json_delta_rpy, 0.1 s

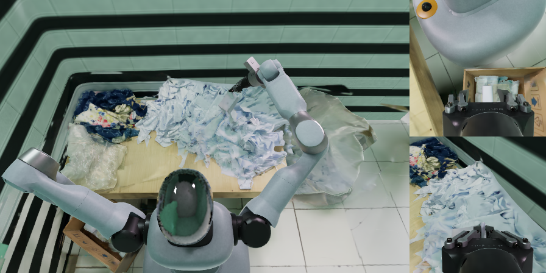R 703 -190 365, 38 47 -79, 77 -64 -1, 9. L 146 411 52, -7 -35 -93, -88 46 -11, 58. Camera -177 -46 1306, 54 0 -84, -2 -100 0

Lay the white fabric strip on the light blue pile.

{"right": {"position": {"x": 15.7, "y": -3.3, "z": -12.7}, "grip": 0.00}}
